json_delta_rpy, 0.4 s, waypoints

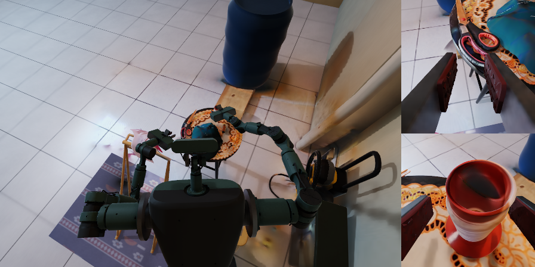R 730 -136 68, 73 29 -62, 37 -93 0, 61. L 526 163 103, 61 -50 -61, -63 -78 0, 21. Camera -110 -21 1241, 49 0 -87, -3 -100 -2

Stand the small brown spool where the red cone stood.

{"right": {"position": {"x": -17.6, "y": -9.2, "z": 16.6}, "rotation": {"roll": -0.1, "pitch": -0.1, "yaw": -0.2}, "grip": 0.72}, "left": {"position": {"x": -0.3, "y": -0.1, "z": -0.2}, "rotation": {"roll": 0.1, "pitch": 0.0, "yaw": 0.0}}}
